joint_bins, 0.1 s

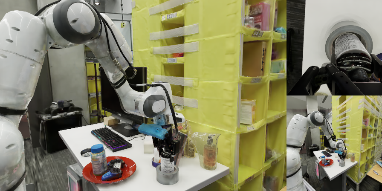R joints -17 21 2 -123 1 149 -1, 573 -154 102, 8 -2 -100, 27 96 0, 59. Camera -164 -509 503, 84 53 -14, 53 -85 -4

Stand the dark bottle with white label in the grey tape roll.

128 128 128 127 128 128 128 58
